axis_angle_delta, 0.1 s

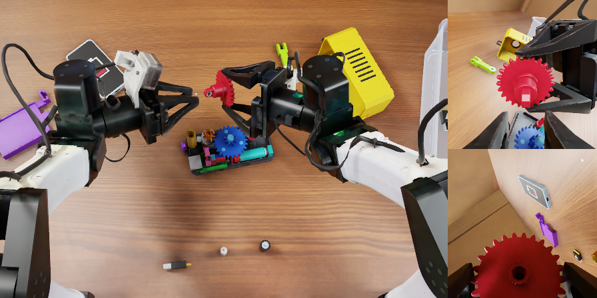R 375 10 140, 45 83 -34, -58 -3 -82, 63. L 356 77 152, 37 -90 -24, -79 -44 43, 24. Camera 19 35 906, 31 -2 -95, -1 -100 1

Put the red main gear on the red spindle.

right position: 0.0 0.0 0.0; gripper: 2.1
left position: 0.3 -0.9 -0.2; rotation: -0.09 -0.39 -0.92 0.3; gripper: 2.4
